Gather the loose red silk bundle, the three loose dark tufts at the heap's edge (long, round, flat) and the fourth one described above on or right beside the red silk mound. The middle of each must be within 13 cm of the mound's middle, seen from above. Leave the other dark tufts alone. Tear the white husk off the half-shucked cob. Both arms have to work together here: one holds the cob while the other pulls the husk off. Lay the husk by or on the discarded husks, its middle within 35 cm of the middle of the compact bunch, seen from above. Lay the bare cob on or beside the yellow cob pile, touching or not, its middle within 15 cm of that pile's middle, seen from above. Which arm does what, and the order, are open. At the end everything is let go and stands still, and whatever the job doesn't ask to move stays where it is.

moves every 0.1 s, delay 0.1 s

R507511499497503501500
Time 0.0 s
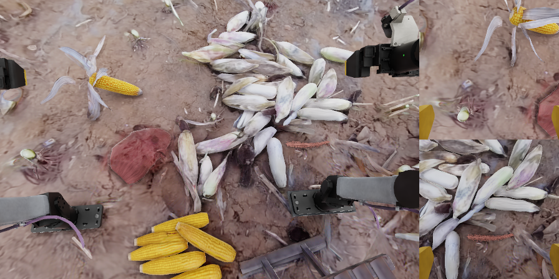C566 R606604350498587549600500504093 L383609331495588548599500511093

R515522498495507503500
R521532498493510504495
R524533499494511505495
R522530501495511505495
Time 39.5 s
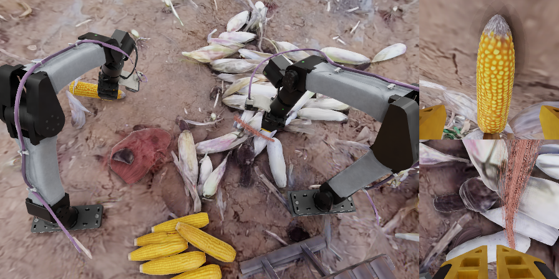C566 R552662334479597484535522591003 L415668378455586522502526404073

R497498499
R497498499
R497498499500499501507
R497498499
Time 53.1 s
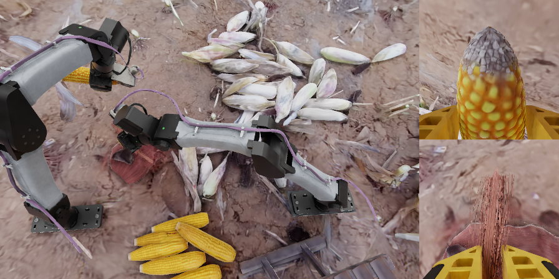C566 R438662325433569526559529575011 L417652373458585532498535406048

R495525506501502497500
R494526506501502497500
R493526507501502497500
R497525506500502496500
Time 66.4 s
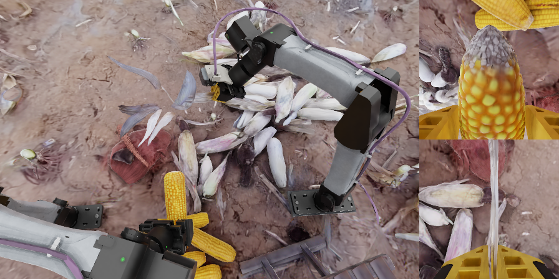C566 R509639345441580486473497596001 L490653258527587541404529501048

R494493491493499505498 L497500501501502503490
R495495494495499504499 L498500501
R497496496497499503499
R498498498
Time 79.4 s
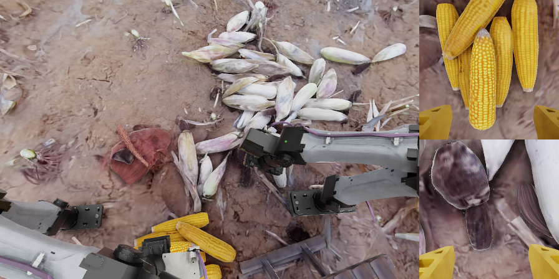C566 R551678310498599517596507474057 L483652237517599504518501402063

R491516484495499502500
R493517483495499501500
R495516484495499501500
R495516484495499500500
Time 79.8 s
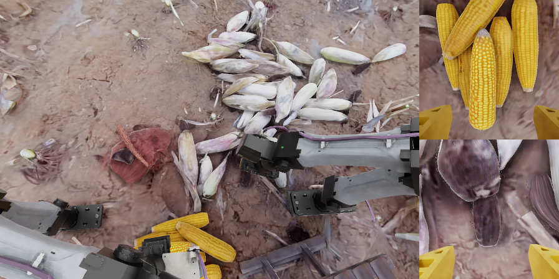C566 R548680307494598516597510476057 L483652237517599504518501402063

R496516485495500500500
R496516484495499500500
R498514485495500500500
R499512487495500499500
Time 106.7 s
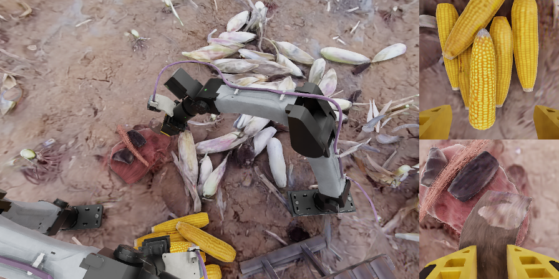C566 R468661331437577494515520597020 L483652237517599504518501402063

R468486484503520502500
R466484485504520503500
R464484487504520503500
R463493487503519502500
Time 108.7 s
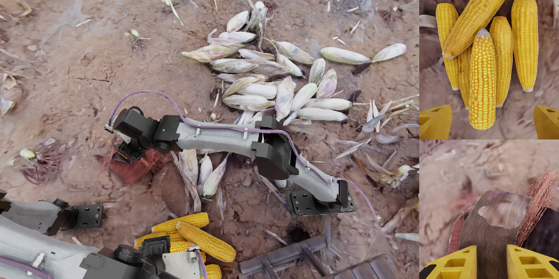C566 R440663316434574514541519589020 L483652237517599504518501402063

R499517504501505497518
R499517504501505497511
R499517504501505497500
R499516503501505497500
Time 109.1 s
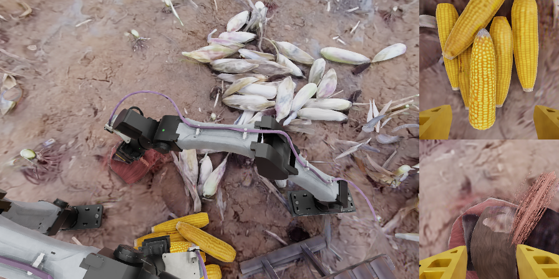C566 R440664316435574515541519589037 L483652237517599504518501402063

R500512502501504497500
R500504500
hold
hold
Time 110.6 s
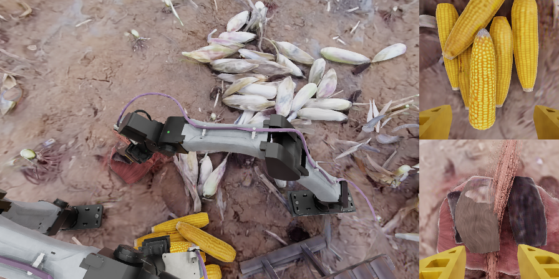C566 R451663315444580521553515583040 L483652237517599504518501402063

R539478500499521507500
R539481501499522507500
R539479502500523508500
R539475502500523509505
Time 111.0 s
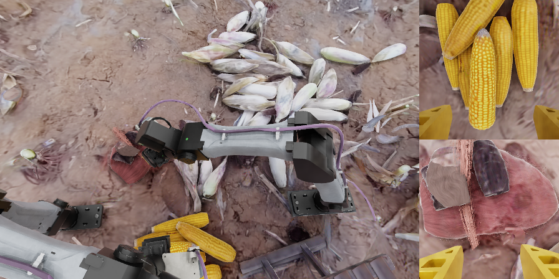C566 R465663314451582530568515571043 L483652237517599504518501402063

R539474502500523509505
R541477502500523509505
R543482502500524508500
R545487501500524506500
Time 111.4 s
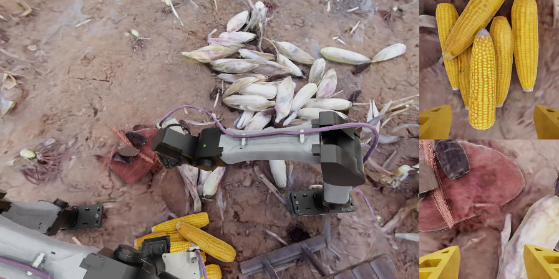C566 R478660314457581539582517555049 L483652237517599504518501402063

R545490501499524506500
R547495501499524505505
R551499501499524503505
R552503500499524502506
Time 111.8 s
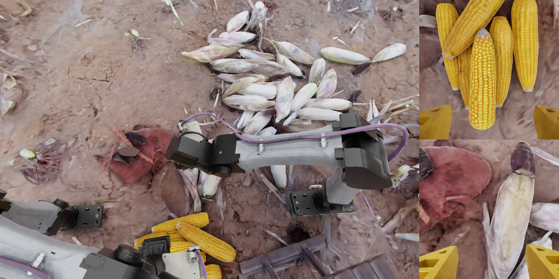C566 R489660313462581545590521538052 L483652237517599504518501402063

R553506500499524501500
R553508500499524501500
R553510500499524501500
R553511499499523501505
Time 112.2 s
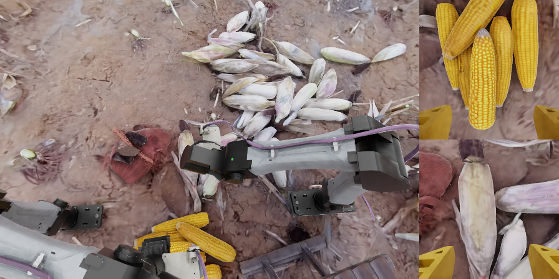C566 R504664313473582551596522515057 L483652237517599504518501402063

R554512499499523500505
R554513499499523500505
R554513499499523500500
R555514498499523499500
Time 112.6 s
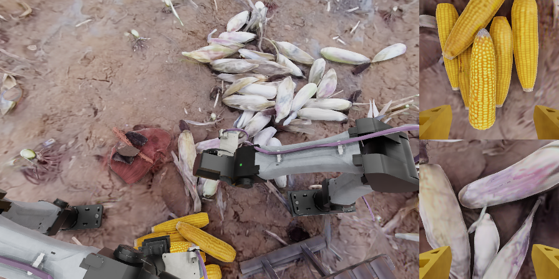C566 R516670312484583553597523493063 L483652237517599504518501402063

R555513498499523499500
R542507499500517499500
R541506499500515499505
R538505500500514499505
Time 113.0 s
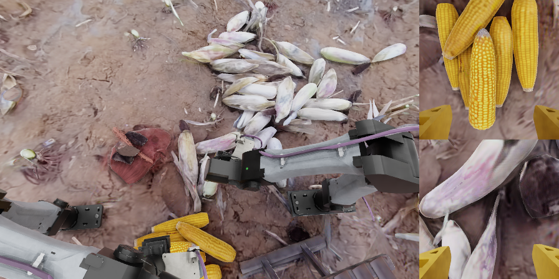C566 R527675312493585553594523475064 L483652237517599504518501402063

R541506500500513498500
R535504501501511497500
R533503501501509497500
R531503501501508496500
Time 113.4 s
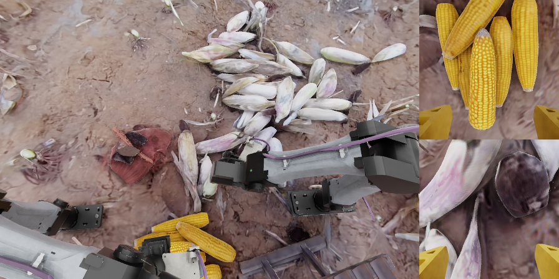C566 R533678311498585552590524464068 L483652237517599504518501402063

R531503501500508496500
R529502501500507496500
R529502501500507496500
R531502501500506495500
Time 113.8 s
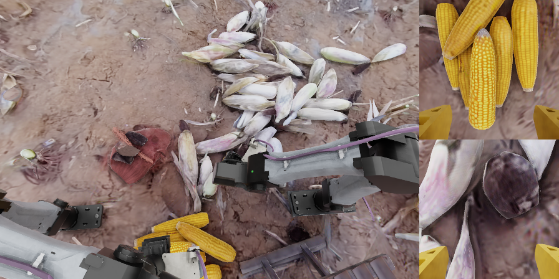C566 R536679311500586552587525458068 L483652237517599504518501402063

R531502501500506495500
R529501501500506495500
R526499501500505495500
R524498502500504495500
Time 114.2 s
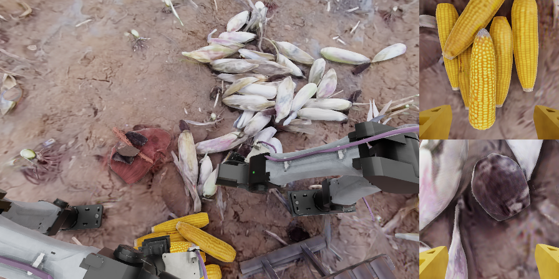C566 R539681310502586551586525455068 L483652237517599504518501402063

R523498502500502495500
R523498502500502495500
R523498502500502495500
R519499501500501495500
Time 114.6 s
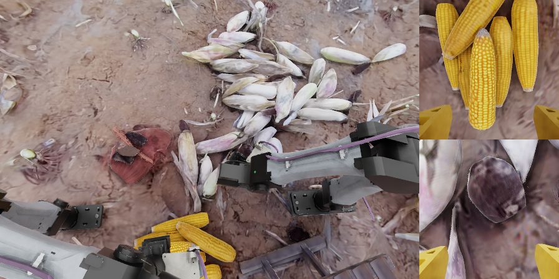C566 R541681310503586551585524453068 L483652237517599504518501402063

R512499501500501496500
R507500500
R503500501
hold
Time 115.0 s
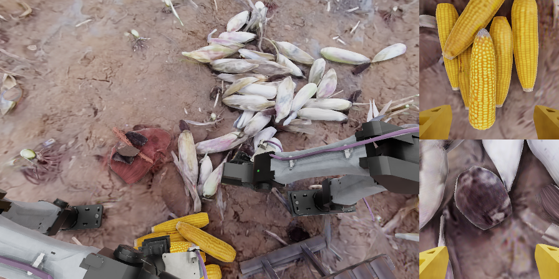C566 R544680311507586551585521452068 L483652237517599504518501402063

hold
hold
R500507508496498504507
R500514515491497507507
R497519517490496508505
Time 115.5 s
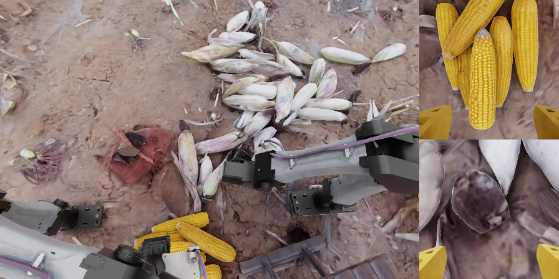C566 R547681312509586550585520451073 L483652237517599504518501402063

R485520513492494509500
R478521508494492509500
R479523507496492507500
R484527507497494504500
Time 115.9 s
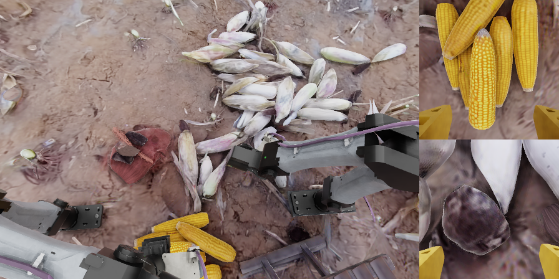C566 R549686318505589545583521449075 L483652237517599504518501402063

R485527507497494504500
R484523506497495504500
R485519505498495505500
R486515503498495504500
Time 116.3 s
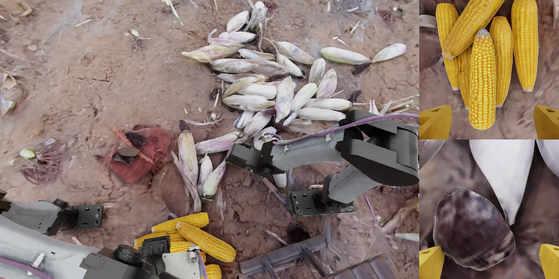C566 R548692320505590544584520450075 L483652237517599504518501402063

R487512501498496504500
R487510501498496504495
R488510500498497504495
R488510500497497504494
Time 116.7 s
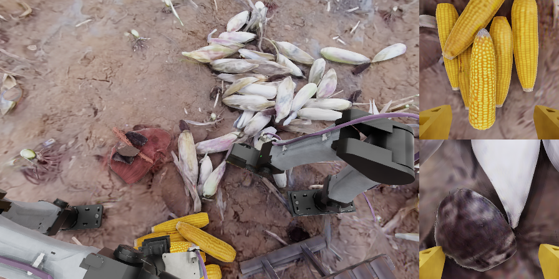C566 R548693321504589544584521451072 L483652237517599504518501402063

R490510499497497503494
R490509499497497503494
R492506497497497503494
R493506497497497502494
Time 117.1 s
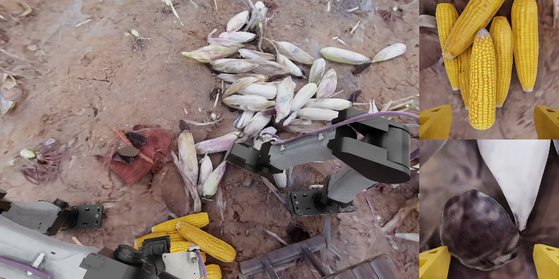C566 R547693322503589545585522451064 L483652237517599504518501402063

R494506496497497502494
R495506495496498501494
R495506495496498501494
R496507495496498501494
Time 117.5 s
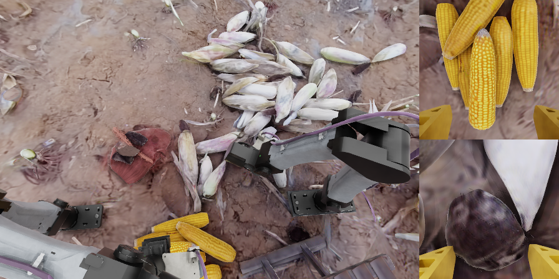C566 R546693322501589546584523452055 L483652237517599504518501402063

R496507495496498501494
R497507494496498500494
R498507494496498500494
R499507493496498499495
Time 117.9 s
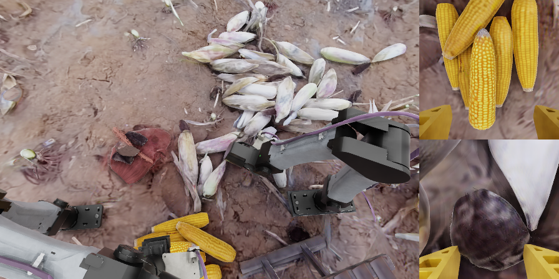C566 R545693323500589546584525452048 L483652237517599504518501402063

R499507493495498499500
R499507493495498499500
R499507493495498499500
R496497486495498499507
R492487479495498499500
R489470475496498499500
R488456472496498500500
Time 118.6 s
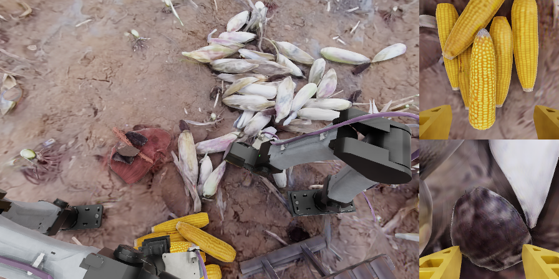C566 R545692321501589546585523452045 L483652237517599504518501402063

R486445477496500502507
R487439484497501502500
R491443489
R495450490498502498507
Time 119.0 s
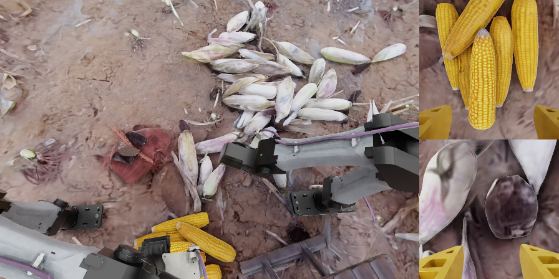C566 R539677317498590544585525454042 L483652237517599504518501402063

R501467491498501497500
R503479492
R504487492499501499507
R501487493
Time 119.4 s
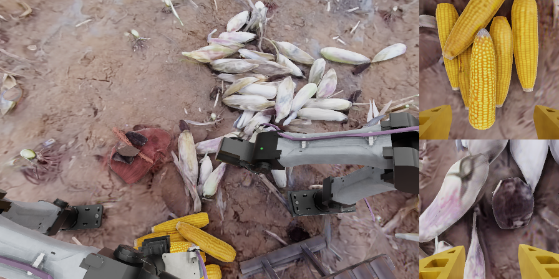C566 R538670316502590543586521453039 L483652237517599504518501402063

R497487494
R495486495500500503507
R495488497500500504500
R496491498
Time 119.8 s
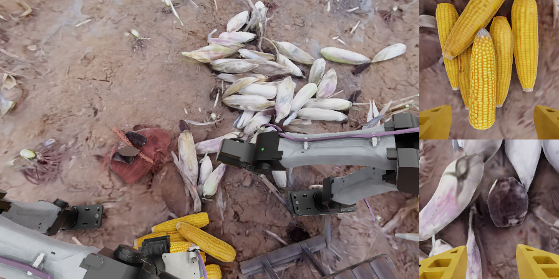C566 R539668315502590543586521452036 L483652237517599504518501402063

R499497499500500501507
hold
hold
R499501500500500500507
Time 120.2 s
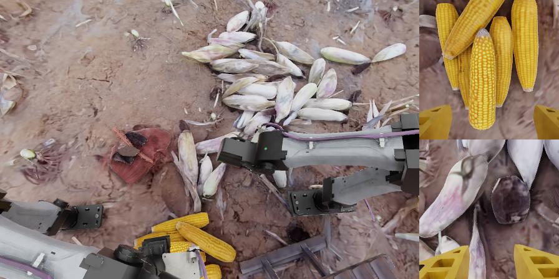C566 R538666314500590543585522452033 L483652237517599504518501402063

hold
hold
R499501500500500500507
hold
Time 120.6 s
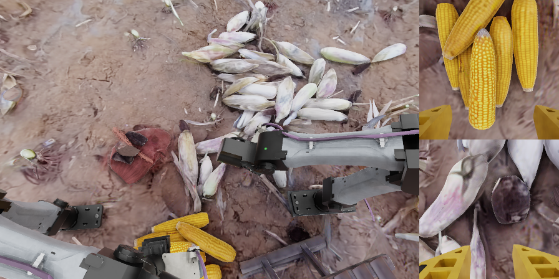C566 R538666314500590543585522452030 L483652237517599504518501402063

hold
R500501500500500500507
hold
hold
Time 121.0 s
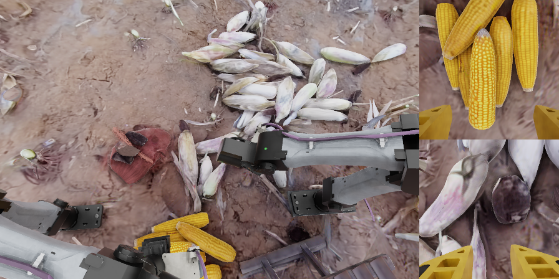C566 R538666314500590543585522452026 L483652237517599504518501402063

R500501500500500500507
hold
hold
R500501500500500500507
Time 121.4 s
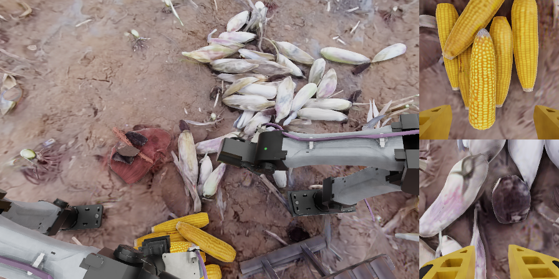C566 R538666314500590543585522452023 L483652237517599504518501402063

hold
hold
R500501500500500500507
hold
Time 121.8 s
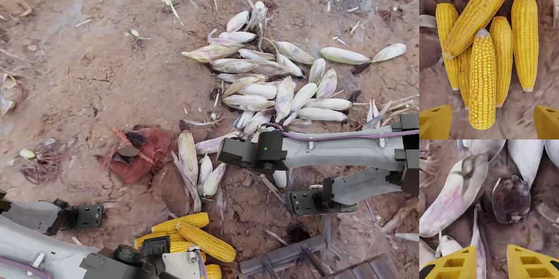C566 R538666314500590543585522452020 L483652237517599504518501402063

hold
R500501500500500500507
hold
hold
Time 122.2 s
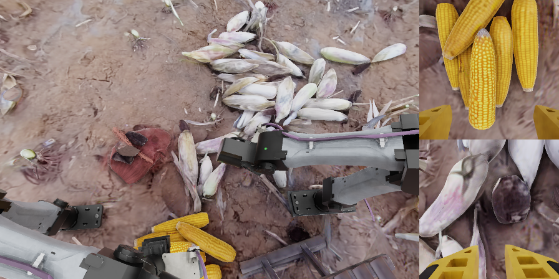C566 R538666314500590543585522452016 L483652237517599504518501402063

R500501500500500500507
hold
hold
R500501500500500500507
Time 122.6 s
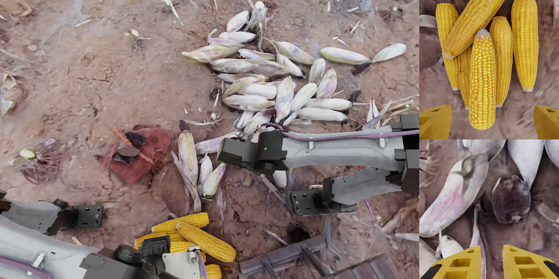C566 R538666314500590543585522452013 L483652237517599504518501402063

hold
hold
R500501500500500500507
hold
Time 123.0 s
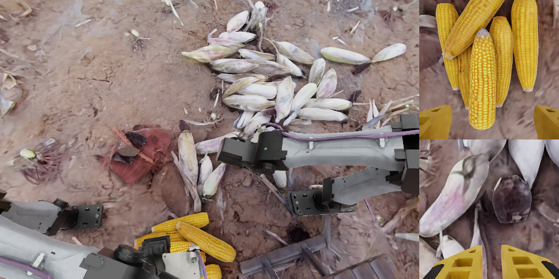C566 R538666314500590543585523452010 L483652237517599504518501402063

hold
R501501500500500499507
hold
hold
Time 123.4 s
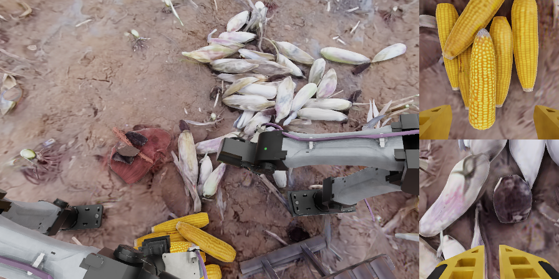C566 R538666314500590543585523452007 L483652237517599504518501402063

R501500500500500500507
hold
hold
R501500500500500500507
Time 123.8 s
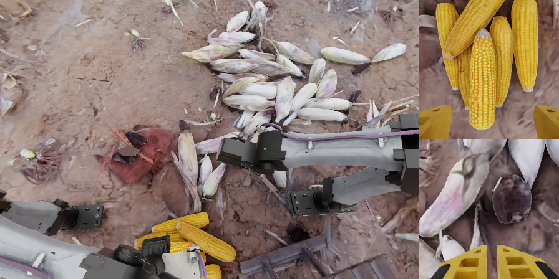C566 R538666314500590543585523452004 L483652237517599504518501402063

hold
hold
R501500500500500500507
hold
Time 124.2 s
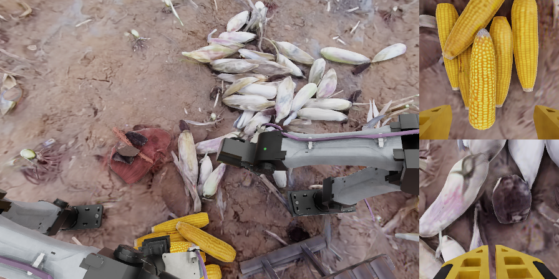C566 R538667314500590543585522452001 L483652237517599504518501402063

hold
R500499500500500500507
hold
R503505501501500500514
R506512501502500499514
R508517501502499499524
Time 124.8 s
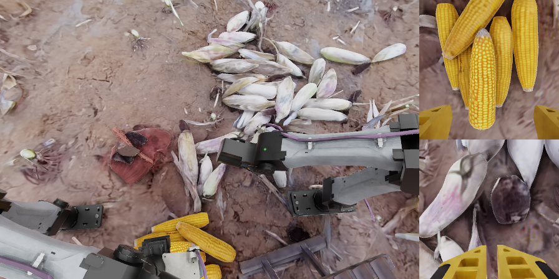C566 R539668314501591542585522452009 L483652237517599504518501402063

R506517503503499500516
R504516504504499501523
R503516505505499501515
R503517506506499500523
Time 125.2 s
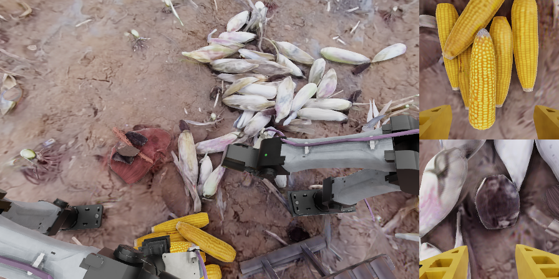C566 R543674313502591542585520452039 L483652237517599504518501402063

R503517507506498500516
R503518508506498499522
R502518509506498499514
R500517512505498499507
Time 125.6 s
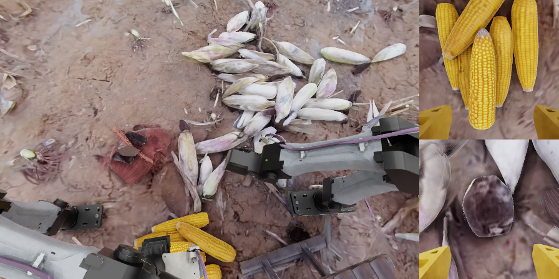C566 R545680313502590544585521453067 L483652237517599504518501402063

R499517514505498499500
R499516516504498500500
R499516518504499499500
R499516519504499499500
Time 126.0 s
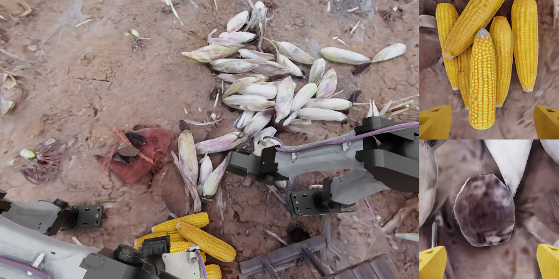C566 R545686315502589545586522454071 L483652237517599504518501402063

R498516518504498499500
R499516518504498499500
R499516518504498499500
R498514516503498500500
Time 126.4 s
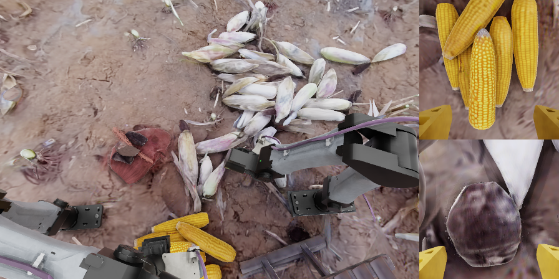C566 R545692318502589545586522454071 L483652237517599504518501402063

R498512515503499500500
R499507511503499500500
R499503509503499499500
R500501507502498499495
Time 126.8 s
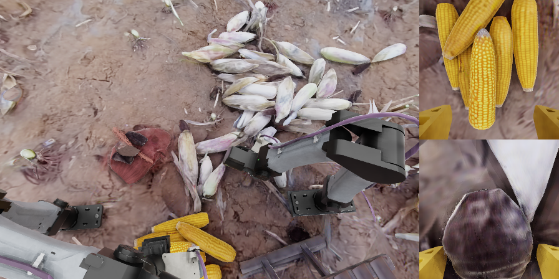C566 R545695320501589546586523454071 L483652237517599504518501402063

R501501506502499498495
R502501506502499498494
R502501506502499498494
R502501505502499498494
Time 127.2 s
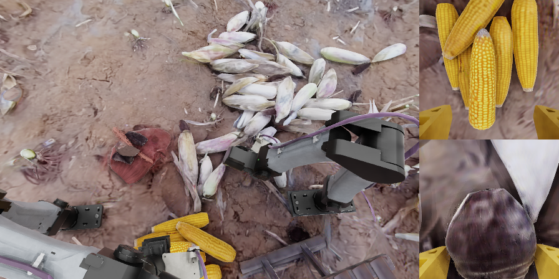C566 R545695321500589546586523455064 L483652237517599504518501402063

R502501504502500498494
R501500503501500499494
R501499502501500499494
R501499501500500500494
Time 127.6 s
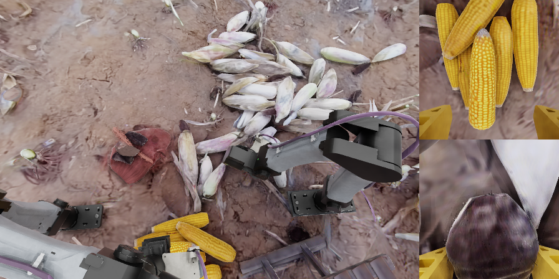C566 R545695322501588547587523456056 L483652237517599504518501402063

R501499501500500500494
R501499501500501500494
R500499500500501500494
R500499500500501500494
